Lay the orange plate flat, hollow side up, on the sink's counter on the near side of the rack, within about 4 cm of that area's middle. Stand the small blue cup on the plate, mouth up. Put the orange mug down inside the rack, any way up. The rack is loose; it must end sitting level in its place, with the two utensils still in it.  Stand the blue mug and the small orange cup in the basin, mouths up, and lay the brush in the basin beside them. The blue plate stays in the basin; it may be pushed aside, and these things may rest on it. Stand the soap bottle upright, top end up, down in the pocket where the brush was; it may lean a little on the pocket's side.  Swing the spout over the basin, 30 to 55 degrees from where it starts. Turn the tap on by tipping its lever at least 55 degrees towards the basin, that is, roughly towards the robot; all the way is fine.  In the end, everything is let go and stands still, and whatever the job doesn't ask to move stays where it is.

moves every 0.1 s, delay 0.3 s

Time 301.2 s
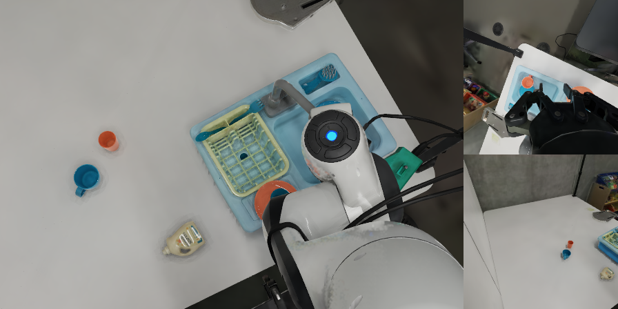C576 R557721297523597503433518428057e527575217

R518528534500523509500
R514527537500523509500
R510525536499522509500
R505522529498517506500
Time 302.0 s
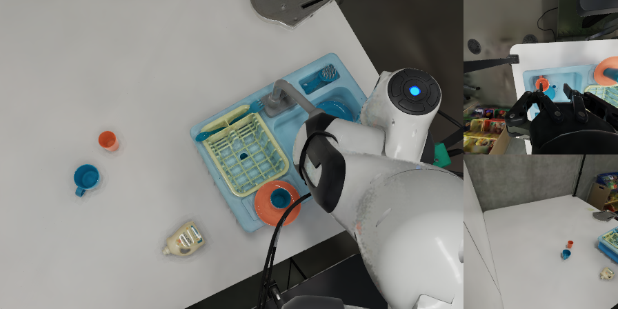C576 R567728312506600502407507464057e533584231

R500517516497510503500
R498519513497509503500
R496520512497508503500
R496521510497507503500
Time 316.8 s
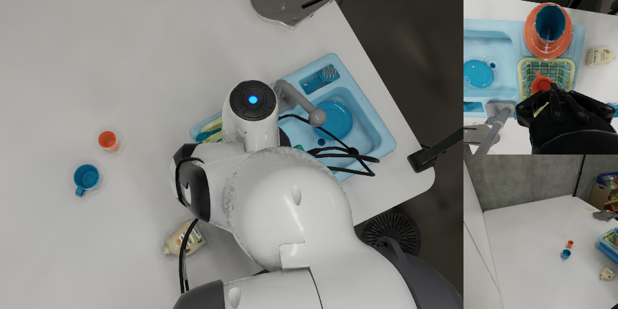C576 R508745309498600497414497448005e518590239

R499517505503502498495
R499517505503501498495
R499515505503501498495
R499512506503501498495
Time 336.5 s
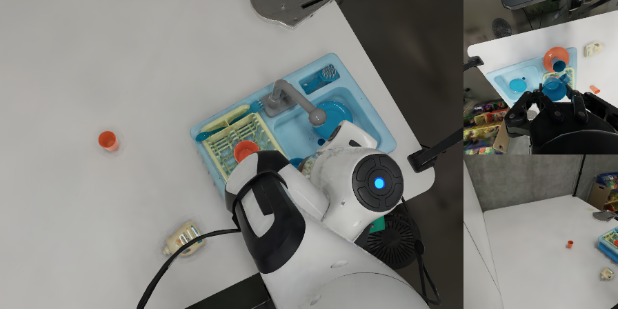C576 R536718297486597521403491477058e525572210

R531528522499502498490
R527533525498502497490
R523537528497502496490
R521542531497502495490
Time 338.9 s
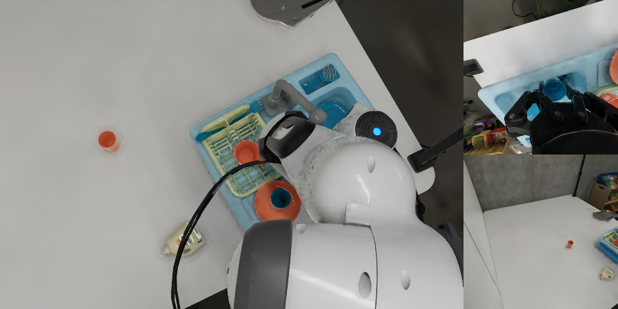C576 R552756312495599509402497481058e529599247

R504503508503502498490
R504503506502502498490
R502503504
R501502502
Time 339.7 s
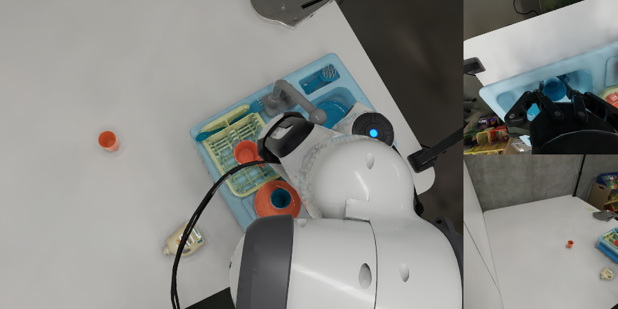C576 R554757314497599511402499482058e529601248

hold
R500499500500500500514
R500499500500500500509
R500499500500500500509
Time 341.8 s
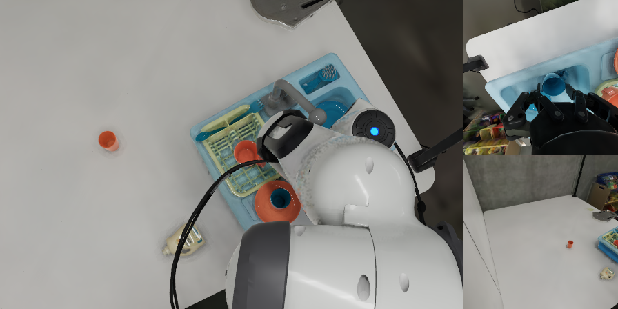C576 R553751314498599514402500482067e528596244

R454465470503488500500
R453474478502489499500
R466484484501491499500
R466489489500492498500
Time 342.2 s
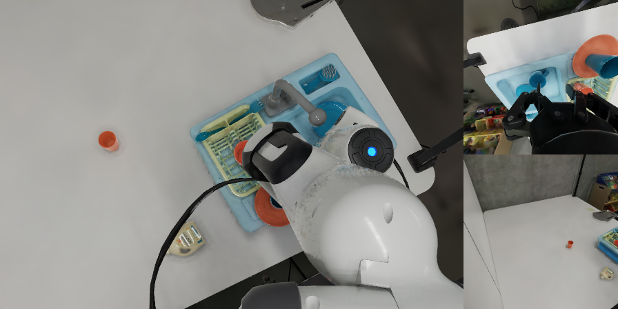C576 R541738307493598518404498474067e527585233

R465492493499493498500
R459493495498493497500
R469494494498495497500
R467495495498495497500
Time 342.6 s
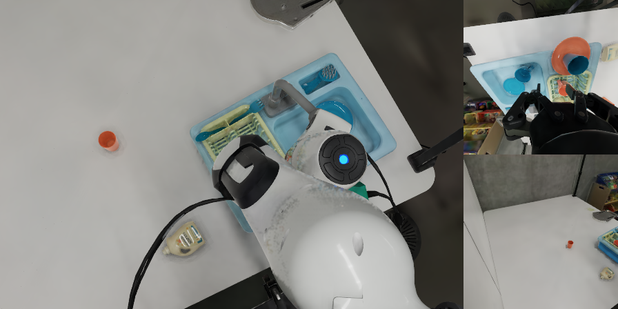C576 R529735305492598518406499466067e522582229

R466495496497494498500
R461495498497493498500
R470496497497495498500
R468497500496495498500
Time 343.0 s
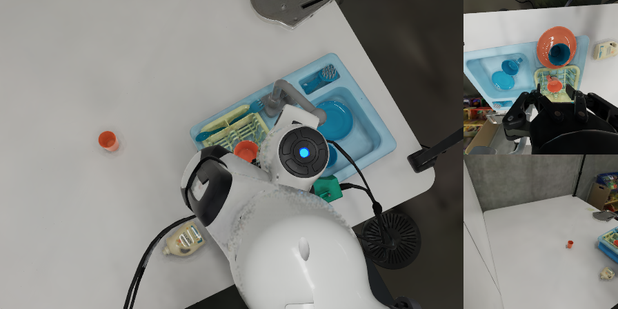C576 R517734306494598517408501461067e516582228

R466499502495494498500
R461500505495493498500
R471501505495495498500
R470505506495495497500
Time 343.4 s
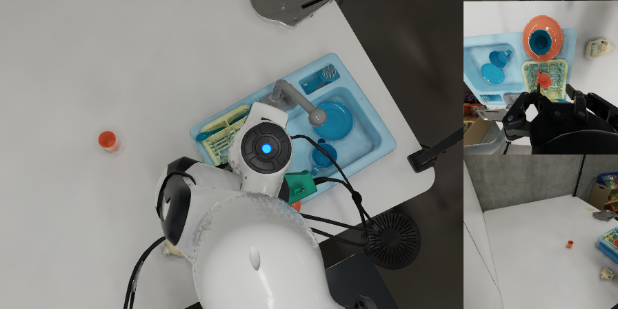C576 R506733307495599516410502456067e510582227

R469507508495495497500
R463508510494494496500
R472508508495495497500
R471509509495495496500
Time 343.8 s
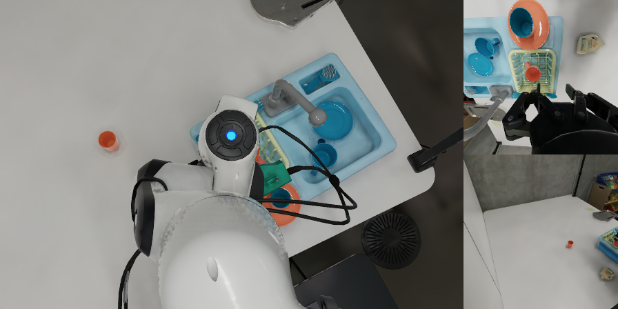C576 R494732308495599513413502451067e505582227

R470510509494495496500
R465510511494494495500
R473508510495495495500
R472509511495495495500
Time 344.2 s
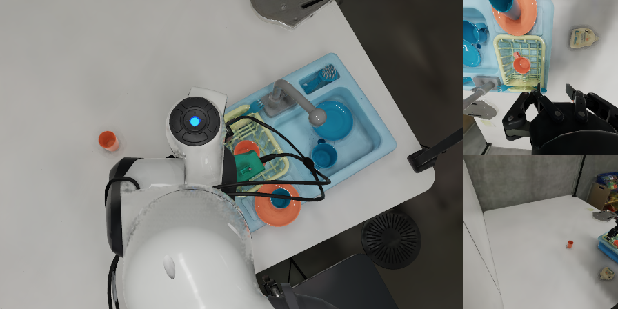C576 R483733311495599510415501447067e500585228

R470510511495495495500
R465511513494494495500
R474510511495495495500
R472511512495495495500
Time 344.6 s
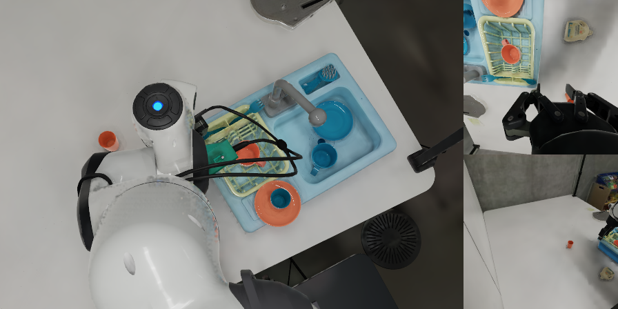C576 R472734313497600506418501443067e495588230

R470512513495495494500
R464512514494494494500
R472511511495496495500
R470513512495495495500
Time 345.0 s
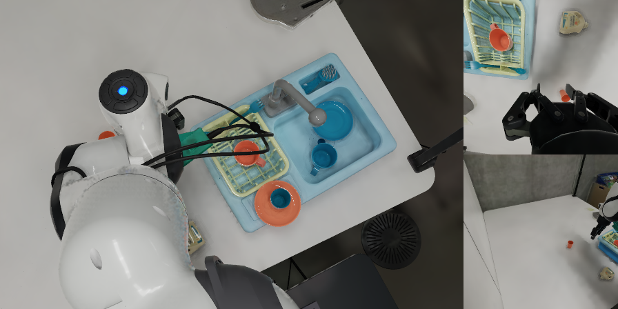C576 R461736316499600503421501439067e490593232

R468514513495495495500
R463514515494494494500
R472512513495496495500
R473513513496496495500
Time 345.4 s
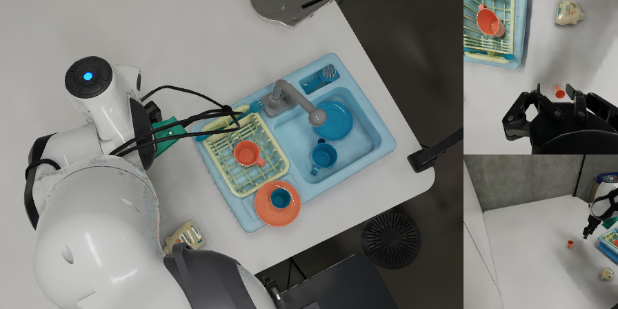C576 R450738319501600499424501435067e485599234

R477513512496496495500
R479513511496496495500
R481511510496496495500
R484510509496497495500
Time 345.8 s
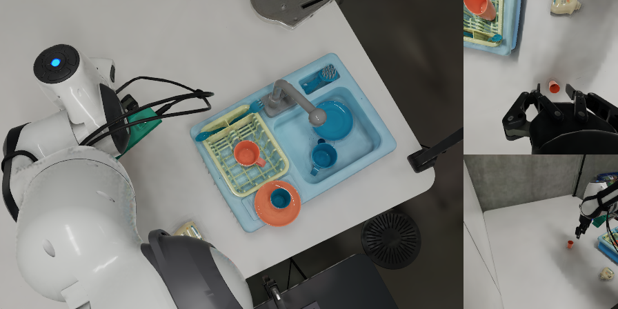C576 R440740322503600496426500432067e481605237

R488509507497498495500
R492509506497498496500
R495510504498498496500
R496510503498498496500
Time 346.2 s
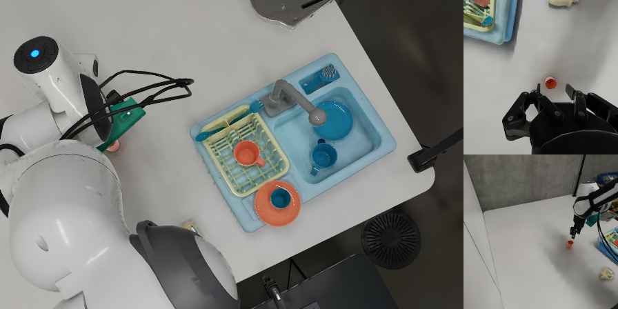C576 R434742324505600494428499430067e478611239

R497510503498498496500
R497509502498498496500
R498508502498499496500
R500506501498499496500
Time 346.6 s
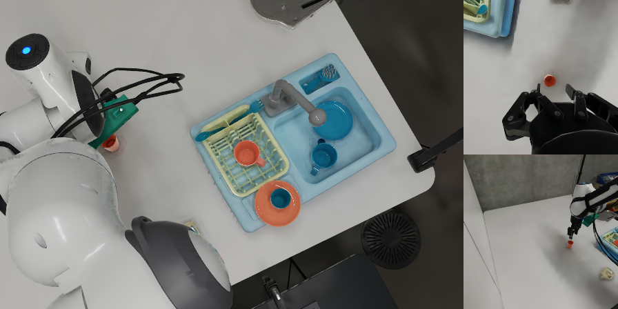C576 R431744325505600493429499429067e476615241

R502504500498499496500
R504503500498499497500
R504502499498499497500
R505502499498499497500
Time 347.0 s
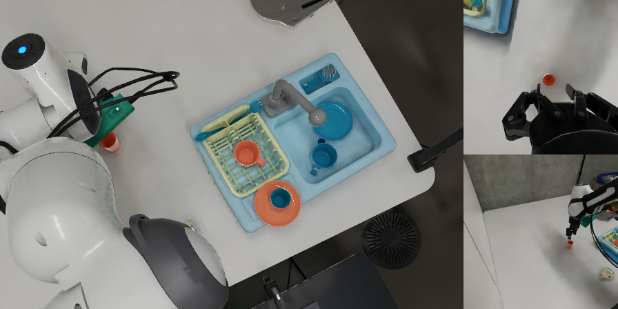C576 R430746326506600493430499429067e476617241

R504502500
R503501501
R501501501
hold
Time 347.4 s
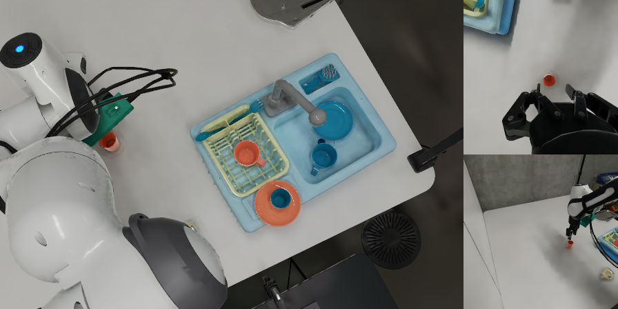C576 R430746325508599491430500428067e476618242

hold
hold
hold
hold
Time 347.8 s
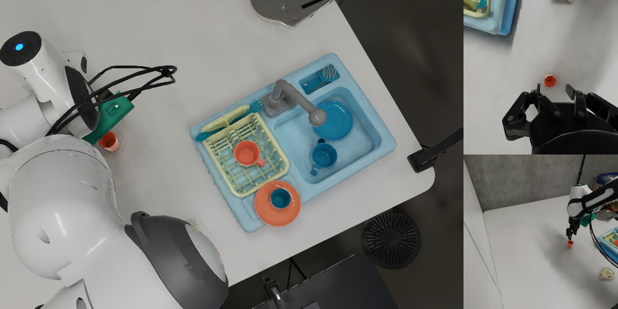C576 R431746326509599491430500428067e476619242

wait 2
R498511503
R495522507
R496532507
R497536506
R498530505
R497525505
R496519506
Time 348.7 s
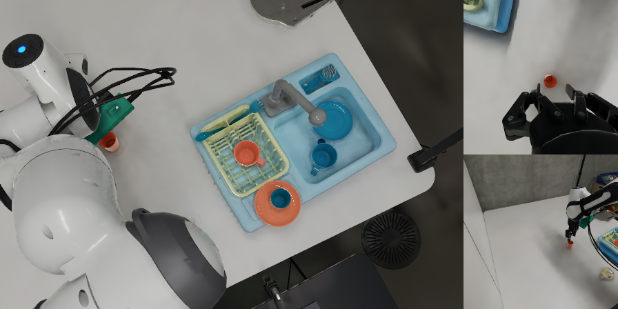C576 R430753326509599490430499428067e475623244

R495516506503500502500
R496514505503500502500
R497513504503500502500
R498512503503501502500
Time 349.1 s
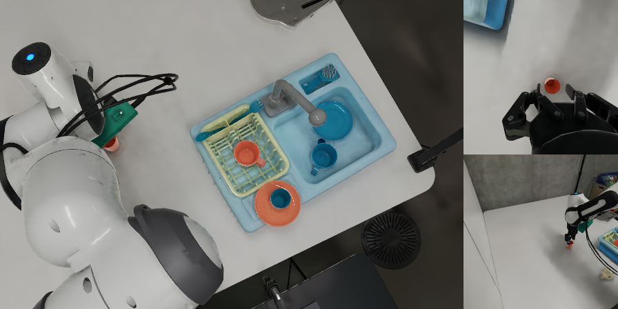C576 R431759325510599489430499428067e474629245

R499511502503501502500
R499511502
R499509501
R499507501
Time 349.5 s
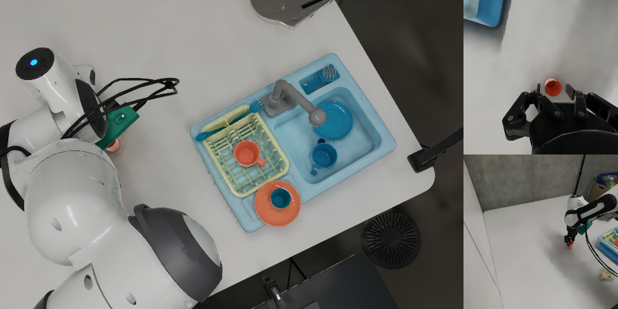C576 R431762325510599489430500429067e474630246

R499504502
R498503502
R498502502
R498502502
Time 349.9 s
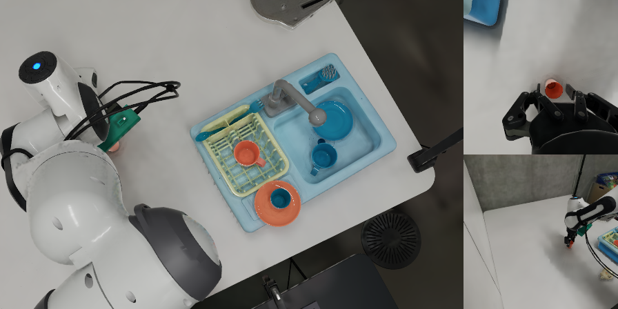C576 R431764325510599490430500429067e474631246

R499502501
hold
R501501498
R500500498
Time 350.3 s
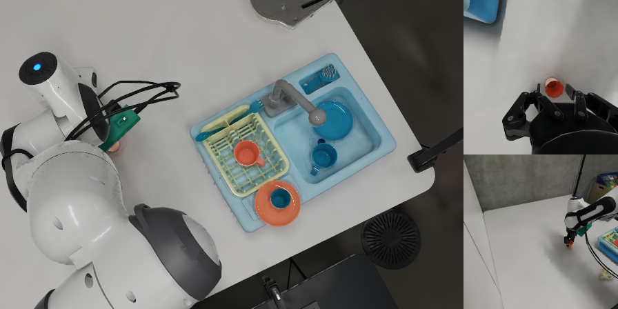C576 R430764326509599491430500429067e474632246

R500499498
R499498499
R499498499
R500498499
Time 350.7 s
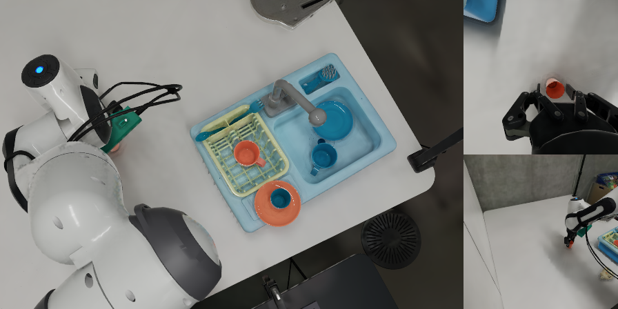C576 R431765326509599492430500429067e474632246

R500498499
R500498499
R500498499
R500498499
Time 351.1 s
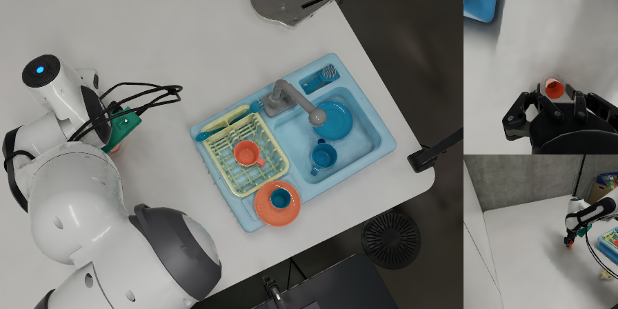C576 R430765326508599492429500429067e474631246

R500498499
R501498499
R501498499
hold
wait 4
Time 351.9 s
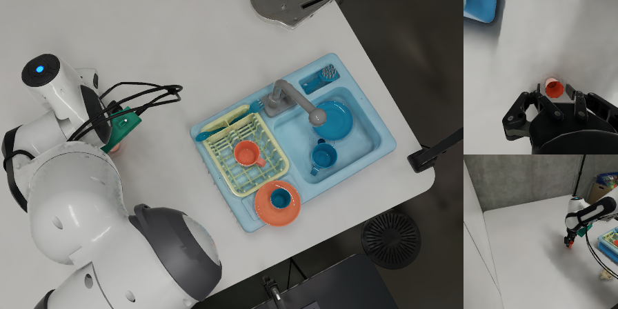C576 R431765326508599492429500429067e474631246

R500500500500499499460
R500500500500499499460
R500500500500499499460
R501500500500499499460
R501500501500500499460
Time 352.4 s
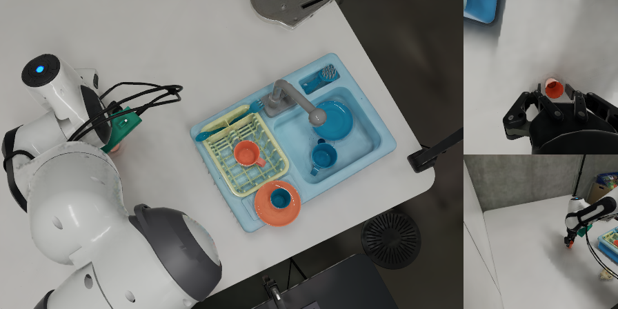C576 R430765325508599492430500429055e474631246

R502501501500500499460
R502501501500500499460
R502501501500500499460
hold
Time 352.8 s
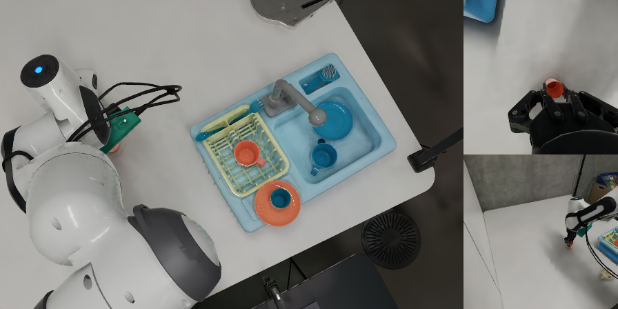C576 R430764325508599492430500429041e474631246

hold
hold
hold
hold
hold
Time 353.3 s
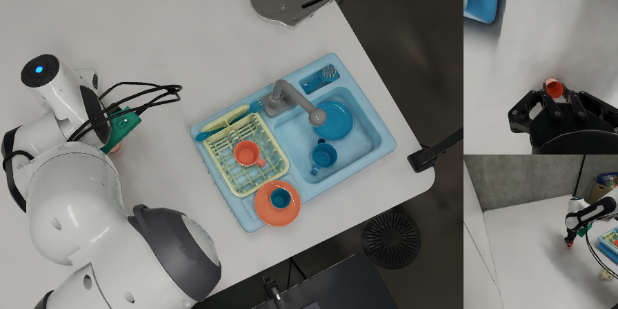C576 R431764325509599492430500429041e474630245

R500501500
R501501499
R503489497
R505478495
R518468491502500501490
R530460485503500502490
R540461481504499503490
R545464476505499503490
R546468473505499504490
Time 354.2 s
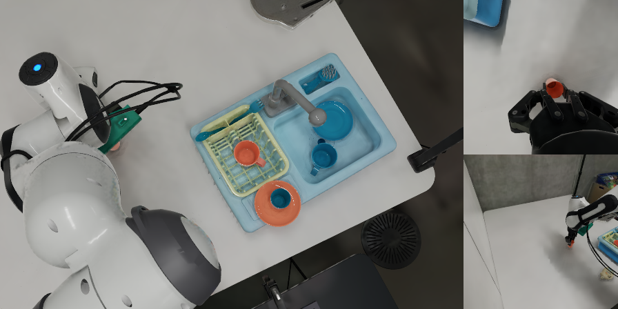C576 R433760325509599493430501429041e475625244

R535476476504499503490
R534477476504498504490
R535477477505498504490
R540476477506498504490
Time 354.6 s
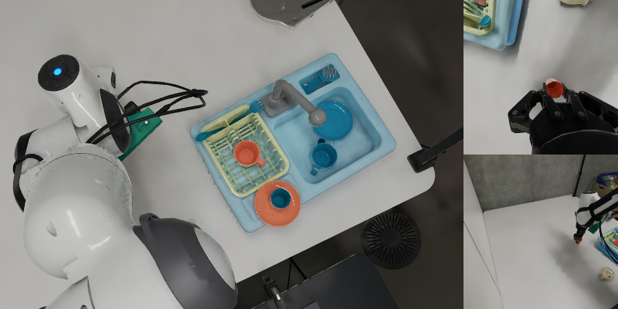C576 R446752321508600496430503429041e479612240

R533479481505498503490
R534478481506498504490
R535478481506498504490
R540477480507498504490
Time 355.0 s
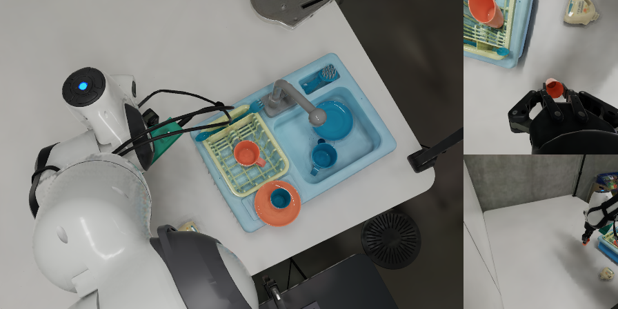C576 R456747316506600500430504429041e484602237

R532480483505498503490
R533478483506498503490
R535477483506498504490
R540477482507498504490
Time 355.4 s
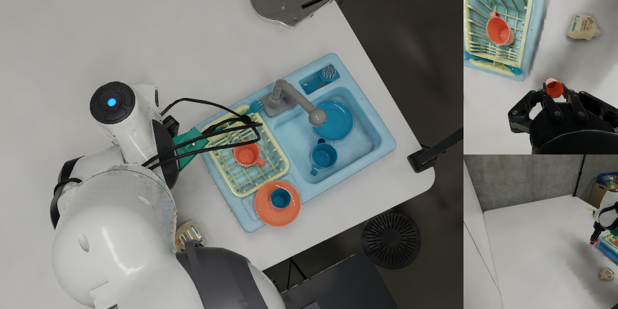C576 R466743312505600503430506428041e489595234

R532480485506498503490
R533479485506498503490
R534478486506497503490
R539478485507497503490
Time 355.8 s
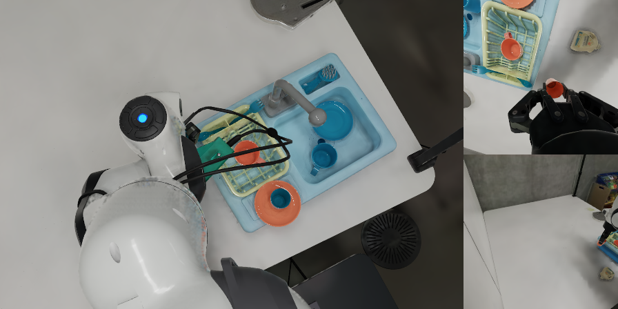C576 R477740308503600507431507428041e495589230

R532480488506497503490
R534480488506497503490
R535479489506497503490
R539479488506497503490
